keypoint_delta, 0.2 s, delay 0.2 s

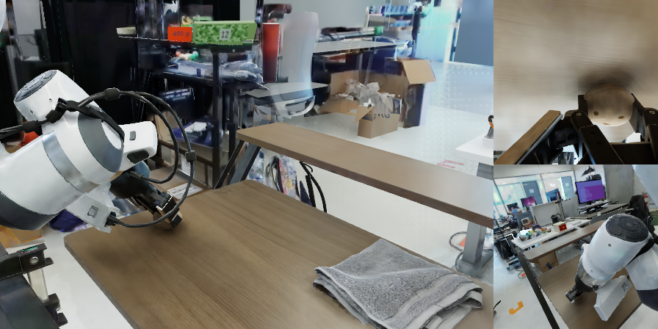R -151 375 750, 39 81 45, -75 0 66, 42. Camera 395, 0 34 94, 100 0 0

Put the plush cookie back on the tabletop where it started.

R498499497522501479477501519
